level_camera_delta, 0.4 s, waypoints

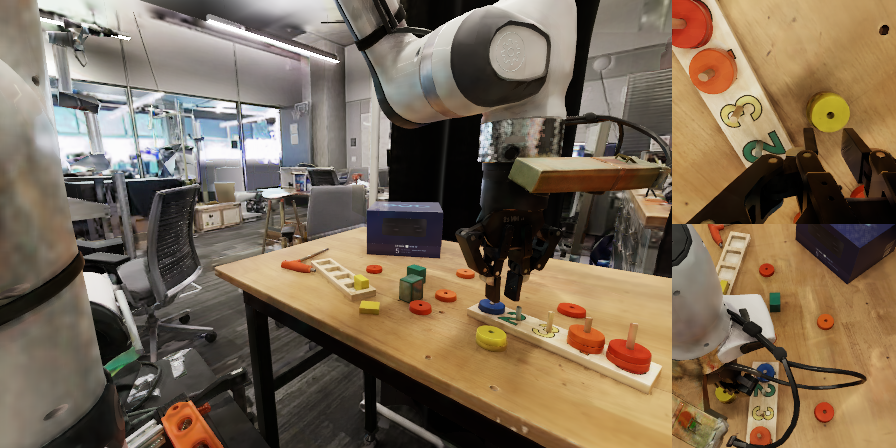R 220 176 379, 0 100 -1, -99 0 -15, 20. Camera 254, 0 21 98, 100 2 0

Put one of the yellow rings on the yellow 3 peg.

R488510498501500499534
